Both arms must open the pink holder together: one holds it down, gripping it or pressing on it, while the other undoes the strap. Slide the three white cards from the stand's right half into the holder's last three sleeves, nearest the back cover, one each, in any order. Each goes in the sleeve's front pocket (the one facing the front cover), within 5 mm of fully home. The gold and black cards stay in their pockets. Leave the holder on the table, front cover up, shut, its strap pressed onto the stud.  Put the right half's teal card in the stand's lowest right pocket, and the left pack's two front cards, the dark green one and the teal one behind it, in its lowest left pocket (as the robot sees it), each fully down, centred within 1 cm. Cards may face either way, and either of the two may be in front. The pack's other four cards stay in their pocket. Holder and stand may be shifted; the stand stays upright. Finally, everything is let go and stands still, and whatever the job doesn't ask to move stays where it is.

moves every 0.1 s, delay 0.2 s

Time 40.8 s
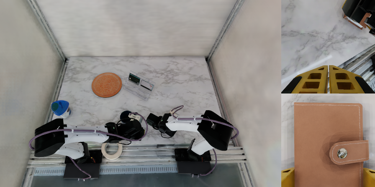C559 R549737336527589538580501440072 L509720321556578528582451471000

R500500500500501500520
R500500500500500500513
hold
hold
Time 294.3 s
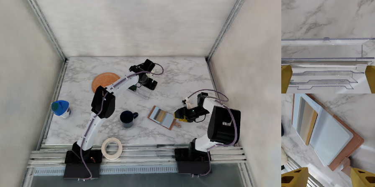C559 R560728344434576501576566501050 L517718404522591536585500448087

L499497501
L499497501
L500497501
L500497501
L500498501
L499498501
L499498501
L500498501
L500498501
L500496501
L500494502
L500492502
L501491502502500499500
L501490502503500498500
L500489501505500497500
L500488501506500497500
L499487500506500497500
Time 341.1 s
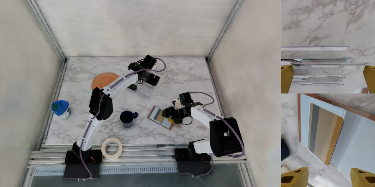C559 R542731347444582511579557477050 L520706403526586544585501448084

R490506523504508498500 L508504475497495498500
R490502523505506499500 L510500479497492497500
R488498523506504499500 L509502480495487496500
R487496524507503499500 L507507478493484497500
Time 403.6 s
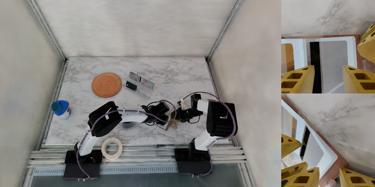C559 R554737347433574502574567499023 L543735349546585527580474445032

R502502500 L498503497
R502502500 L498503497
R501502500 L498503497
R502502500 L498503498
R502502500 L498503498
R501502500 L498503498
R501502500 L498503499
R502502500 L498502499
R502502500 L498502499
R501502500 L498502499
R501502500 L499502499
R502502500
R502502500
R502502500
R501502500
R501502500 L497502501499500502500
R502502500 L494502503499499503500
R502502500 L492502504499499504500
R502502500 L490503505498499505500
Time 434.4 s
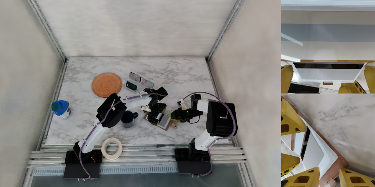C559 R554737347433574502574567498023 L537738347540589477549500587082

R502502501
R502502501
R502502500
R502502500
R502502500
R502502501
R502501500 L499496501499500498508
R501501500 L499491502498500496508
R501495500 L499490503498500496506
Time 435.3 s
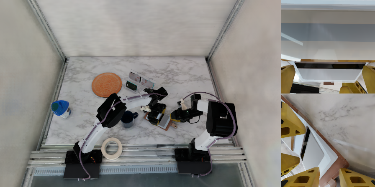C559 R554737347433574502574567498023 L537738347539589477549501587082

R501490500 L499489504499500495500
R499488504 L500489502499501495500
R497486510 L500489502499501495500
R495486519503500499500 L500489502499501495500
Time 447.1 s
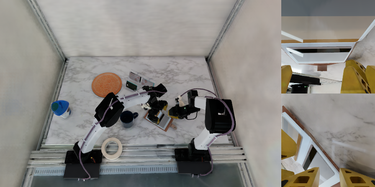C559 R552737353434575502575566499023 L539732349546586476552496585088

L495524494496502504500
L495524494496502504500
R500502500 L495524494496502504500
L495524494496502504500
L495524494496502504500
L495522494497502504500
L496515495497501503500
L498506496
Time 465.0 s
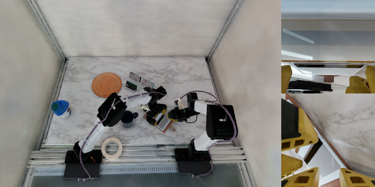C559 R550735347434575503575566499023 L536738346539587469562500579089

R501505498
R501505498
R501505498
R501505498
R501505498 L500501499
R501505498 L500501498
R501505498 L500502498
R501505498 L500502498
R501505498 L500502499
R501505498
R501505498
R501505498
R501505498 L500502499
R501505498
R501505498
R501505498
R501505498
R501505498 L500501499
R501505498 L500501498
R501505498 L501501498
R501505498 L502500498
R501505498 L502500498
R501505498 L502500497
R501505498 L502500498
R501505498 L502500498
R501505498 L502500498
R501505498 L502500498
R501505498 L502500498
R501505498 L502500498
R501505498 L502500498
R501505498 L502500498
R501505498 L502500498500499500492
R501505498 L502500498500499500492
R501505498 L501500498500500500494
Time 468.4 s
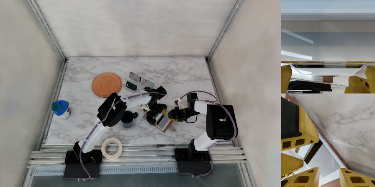C559 R550735347434575503575566499023 L537738346540587469561500579087

R501505498 L501501497500500500494
R501505498 L501500497500500500494
R501505498 L501500497500500501504
R501505498 L500501497
R501505498 L500500497
R501505498 L501500498
R501505498 L501500497
R501505498 L501500497
R501504498 L501500498
R501505498 L501500497
R501505498 L501500497
R501505498 L501500497
R501505498 L501500498
R501505498 L501500498
R501505498 L501500497500500500514
R501505498 L501500498
R501505498 L501500498
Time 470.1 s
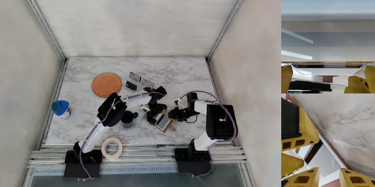C559 R550735347434575503575566499023 L537738346540586469561500579087

R501505498 L500501497500500501496
R502505498 L499501497499500501495
R502505498 L499501498
R502505498
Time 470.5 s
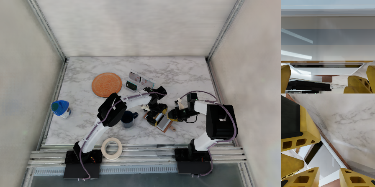C559 R550735347434575503575566499023 L537738346540586469561500579089

R502505498
R502504498
R502505498 L500498499500500500500
R502505498 L499495499
R502505498 L499492499501500499500
R501504498 L498489499
R502505498 L498490499
R502505498 L498491499
R502504498 L499493499
R502505498 L499495498
R502505498 L499496498
R502504498 L499496498
R502505498 L499495499
R502505498 L499496498
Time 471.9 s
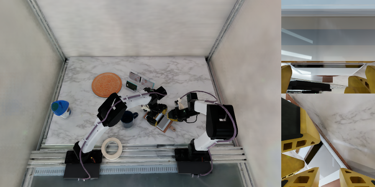C559 R550735347434575503575566499023 L537738346540586470561500579088

R502505498 L499496498
R502505498 L499495498
R502505498 L499496498
R502505498 L499496498
R502505498 L499496498
R502504498 L499496498
R502505498 L497487500
R502505498 L495478501
R502505498 L495476502
R502505498 L494474502
R502505498 L494476502
R502505498 L495477501
R502505498 L495481501
R502505498 L496484501
R502505498 L496485500
R502505498 L497488500
R502505498 L497491499
R502505498 L498491499
R502505498 L498493499
R502505498 L499494499
R502505498 L499494499
R502505498 L499495499
R502505498 L499495498
R502505498 L499495498
R502505498 L499495499
R502504498 L499495498
R502505498 L499495499
R502505498 L499495498
R502505498 L499495499
R502505498 L499495498
R502505498 L498490499
R502505498 L497484500
R502505498 L496481501
R502505498 L495477501
R502505498 L495477501
R502505498 L495476501
R502505498 L495476501
R502505498 L495477501
R502505498 L495476501
R502505498 L495477501
R502505498 L495477501
R502505498 L496478501
R503505498 L498479502
R503504499 L505486507503500496500
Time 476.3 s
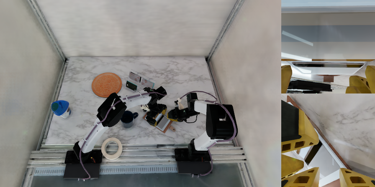C559 R550735347433574502574567499023 L534736344537587468561503579088

R503504498 L507496507503501496500
R503504499 L506504505502501497500
R503504499 L504506504
R503505499 L505505503
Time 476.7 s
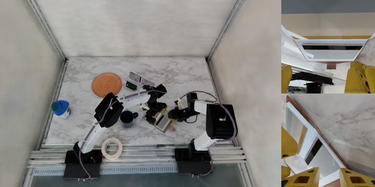C559 R550735347433574502574567499023 L535731344539587469562500579088

R503505499 L504505503
R503504499 L503506502
R503504498 L502506501
R503505498 L500506500
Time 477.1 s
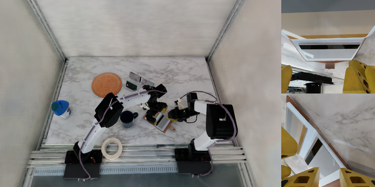C559 R550735347433574502574567499023 L536731345540587470562498579088

R503504499 L499506499
R503504499 L498506498
R503504499 L498506498
R503504499 L497506498
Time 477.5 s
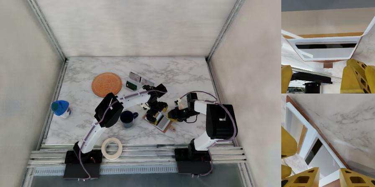C559 R550735347433574502574567499023 L536731346541586471562497579088

R503504499 L498506498
R503505499 L498506498
R503505499 L498506498
R503504499 L498506498
R503504499 L498505498
R503504498 L499503499
R503504499
R503505499
R503504499
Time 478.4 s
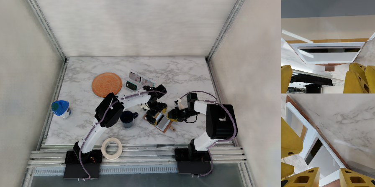C559 R550735347433574502574567499023 L536732345540587470562499579088

R503504499
R503504498
R503504499 L501503500
R503504499 L502506499
R503504499 L502507499
R503505499 L502509498
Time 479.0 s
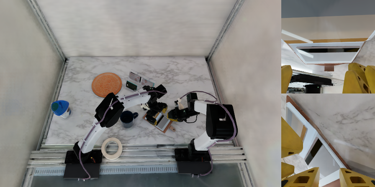C559 R550735347433574502574567499023 L536732345540587470562498579088

R503504499 L503509497
R503504499 L502507497
R503504498 L502506498
R503504499 L502505498
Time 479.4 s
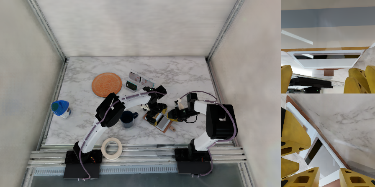C559 R550735347433574502574567499023 L536735346540587470562498579088

R503504499 L502503498
R503504499 L501503498
R503504499 L501501499
R503505499 L501501498
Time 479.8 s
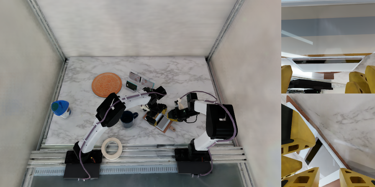C559 R550735347433574502574567499023 L536736345540587470562498579088

R503505499 L501501498
R503504499 L501501498
R503504498 L500501498
R503504498
R503504499
R503505499
R503504499
R503504499
R503504499
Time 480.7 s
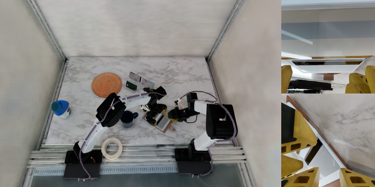C559 R550735347433574502574567499023 L536737345540587470561498579088

R503504499
R503505499 L500499498
R503504499 L499499499
R503504499 L499498499
R503504498 L500497500
R503504499 L501496500
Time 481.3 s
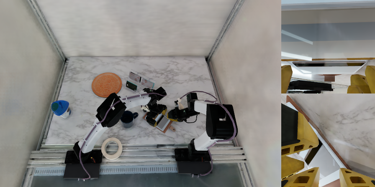C559 R550735347433574502574567499023 L536738345540587470561499579088

R503504499 L500496500
R503504499 L500496500
R503504499 L500496500
R503505499 L500496500
R503505499 L500496500
R503505499 L499496500
R503504498 L499496500
R503504498 L499496500
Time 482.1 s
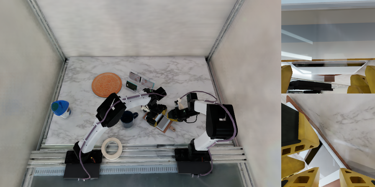C559 R550735347433574502574567499023 L536738345541586470561498579088

R503505498 L499496500
R503504499 L499497500
R503505499 L499497500
R503505498 L499497500
R503504498 L499497500
R503504498 L500497500
R503504499 L500497500
R503505499 L500497500
R503504499 L500497500
R503504499 L500497500
R503504498 L500498500
R503505499 L501498501
R503504499 L501498502
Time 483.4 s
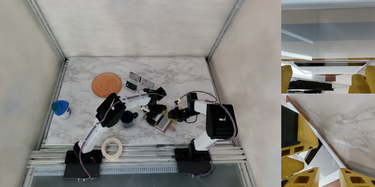C559 R550735347433574502574567499023 L536738344540586470562499579088

R503504499 L501498502
R503504498 L501498502
R503504499 L501499502
R503504499 L501499502
R503504499 L501500502
R503504499 L500497502
R503505499 L500495503
R503504499 L500494503
R503505499 L500494504
R503504499 L500496505
R503504498 L501497506
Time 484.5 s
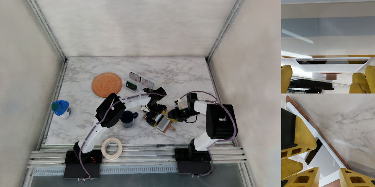C559 R550735347433574502574567499023 L536737344540586470562499579088

R503504498 L501499505
R503504499 L502500505
R503504499 L502501505
R503504499 L502501505
R503504499 L502501505
R503504499 L502501505
R503505499 L502501505
R503504499 L502501504
R503504499 L502501503
R503504498 L502501503
R503504499 L502501503
R503505499 L502501503
R503504499 L502501503
R503504499 L501501503
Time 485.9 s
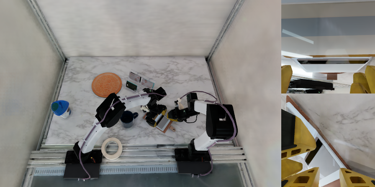C559 R550735347433574502574567499023 L536737344540586469562499578088

R503504499 L501502502
R503504499 L500502501
R503504499 L499502501
R503504499 L499502501
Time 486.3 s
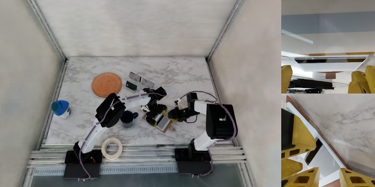C559 R550735347433574502574567499023 L536736344541586470562498578088

R503504499 L499503500
R503504499 L499502500
R503505499 L499503500
R503505499 L499502499
R503504499 L499502500
R503504498 L500502499
R503504498 L500502499
R503504499 L500502500
R503505499 L499502500
R503504499 L500502499
R503505499 L499502499
R503505498 L499503499
R503504498 L499502499
R503504498 L499503499
R503504498 L499503499
R503505499 L499504500
R503504499 L499505500
R503504499 L499506500
R503504498 L499506500
R503505499 L499507499
R503504499 L498507499
R503505499 L498507499
R503505498 L498506499
R503504498 L498507499
R503505498 L498506499
R503505498 L498504499
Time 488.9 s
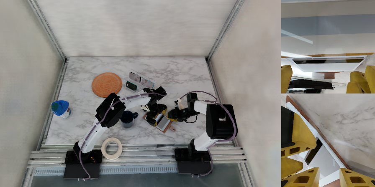C559 R550735347433574502574567499023 L536737345541586470562498578088

R503504498 L498502499
R503504498 L498502499
R503504498 L498502499
R503504499 L498502499
R503505499 L498501499
R503504499 L498501499
R503504499
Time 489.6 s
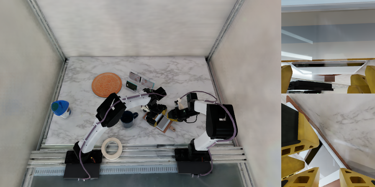C559 R550735347433574502574567499023 L536738345541586470562498579088

R503505498
R503505499
R503504498
R503504498
R503504498
R503505499
R503504499
R503505499
R503504499
R503504499
R503504498
R503504499
R503505499 L499500499500500501493
R503505499 L499501499500500501493
R503504498
R503504498
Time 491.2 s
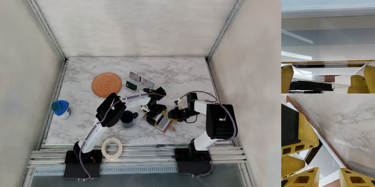C559 R550735347433574502574567499023 L536738345541586470562498579084

R503504498
R503504499 L500500499500500500507
R503504499
R503505499
R503504499
R503504499
R503505498
R503504499
R503504499
R503504499
R503504499 L500499500
R503504499 L500497500
R503504499 L500496500
R503504499 L500496500499500500500
R503504499 L500496500
R503504499 L500496500
R503504499 L499496500
R503504499 L500496500
R503504499 L500496500
R503505499 L500496500
R503504499 L500496500
R503504499 L500496500
R503504498 L500496500
R503505499 L500496500
R503505499 L501496500
R503505499 L501497500
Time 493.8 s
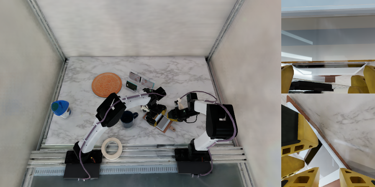C559 R549735347433574502574567499023 L536738345540587470562499579084

R504505498 L502497500
R504505498 L502497500
R504505498 L502497500
R503505498 L502498500
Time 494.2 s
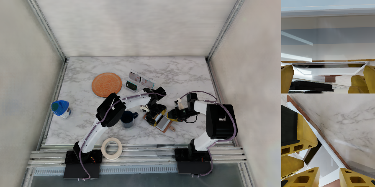C559 R549735347433574502574567499023 L535738345539587470562499579084

R504505498 L502498500
R504505498 L502498500
R503505498 L502498500
R504505498 L502498500
R504505498 L502498500
R504505498 L502498500
R504505499 L502498500
R504505499 L502498500
R504505499 L502498500
R504505499 L502498500
R504505499 L502498500
R504505499 L503499499
R504505499 L505499498
R504505499 L506499497
R504505499 L507499496
R504505499 L508499496
R504505499 L509500496
R504505499 L509500496
R504505499 L509499496
R504505499 L509499496
R504505499 L509500496
R504505499 L509500496
R504505499 L509500496
R504505498 L509500497
R504505499 L508500497
R504505498 L505500499
R504505499 L504500500
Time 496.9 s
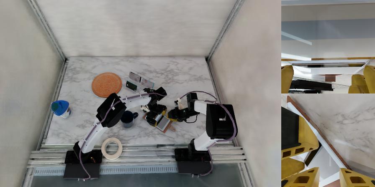C559 R549735347432574502574568499023 L536737344539587469561500579084

R504505499 L503500500
R504505499 L503500500
R504505499 L503500500
R504505499 L503500500
R504505499 L503500500
R504505499 L503500500
R504505499 L503501500
R504505499 L503501500
R504505499 L502499501
R504505499 L500498502
R504505499 L500496502
R504505499 L499495503
R504505499 L499494503
R504505499 L498493503
R504505499 L498494503
R504505498 L498494503
R504505498 L498494503
R504505498 L498494503
R504505498 L498494503
R504505499 L498494503
R504505499 L499494503
R504505499 L499494503
R504505499 L499494503
R504505499 L499494502
R504505499 L499495502
R504505499 L499495502
R504505499 L499495502
R504505499 L499495502
R504505499 L499497502500500499514
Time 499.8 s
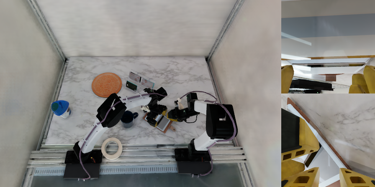C559 R549735347432574502574568499023 L537737344539587469561500579084

R504505499 L500499501500500500506
R504504499
R504504499 L494506500500498503500
R504504499 L489507501500497505500
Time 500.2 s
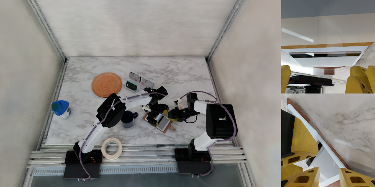C559 R549735347432574502574568499023 L539734344543584468563497578090

R504504499 L486505502501497506500
R504504499 L487506501501498506500
R504504499 L487508501500498506500
R504504499 L486512501500498507500
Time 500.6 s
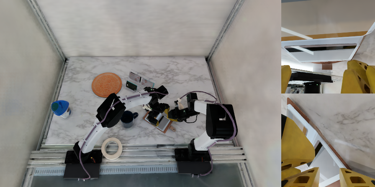C559 R549735347432574502574568499023 L540732344545584469563496578090

R504504499 L486513500500498507500
R504504499 L486513500500497507500
R504504499 L486513500499497507500
R504504499 L486513500499497507500
R504504499 L488511501500498506500
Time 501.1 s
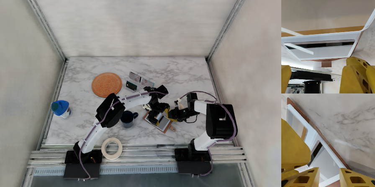C559 R549735347432574502574568499023 L540732344544584469563496577090

R504504499 L490509501500498505500
R504504499 L493506500500498504500
R504504500 L496503499
R504504499 L498501499
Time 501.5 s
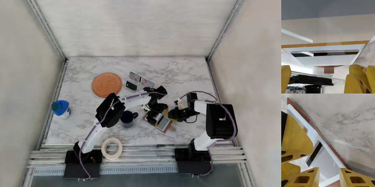C559 R549735347432574502574568499023 L537735344541586470562498578090

R504504499
R504504499
R504504499
R504504499 L500499499499500500460
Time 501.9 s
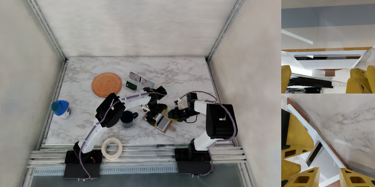C559 R549735347432574502574568499023 L536735344540586470561499579090

R504504499 L501499499500501500460
R504504499 L501499499500501500474
R504504499 L502499500500501499494
R504504499 L502499500
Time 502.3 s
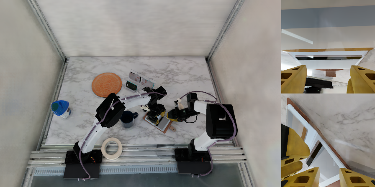C559 R549735347432574502574568499023 L536735344540586469561500579048

R504504499 L502499500
R504504499 L502499500
R504504499 L502499500
R504504499 L502499501
R504504499 L502499501
R504504499 L502500501
R504504499 L502501501
R504504499 L501503501
R504504499 L501504501
R504504499 L501505501
R504504499 L501506502
R504504499 L501506501
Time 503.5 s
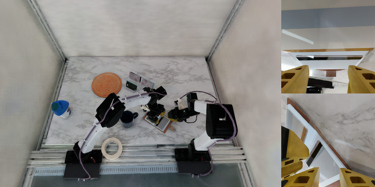C559 R549735347432574502574568499023 L536735344540586469562499579046

R504504499 L501506501
R504504499 L501506502
R504504499 L501506501
R504504499 L501506501
R504504499 L501505501
R504504499 L499506500
R504504499 L499506500
R504504499 L499505499
R504504499 L500503499
